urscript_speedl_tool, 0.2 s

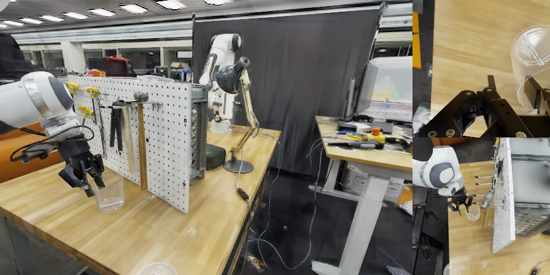R -322 337 538, 39 92 -10, 19 3 98, 40. Camera 433, 1 29 96, 100 -3 0

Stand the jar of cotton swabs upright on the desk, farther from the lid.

speedl(in_tool([0.001, -0.002, 0.001, 0.00, -0.01, 0.00]), a=5)
rq_move(139)
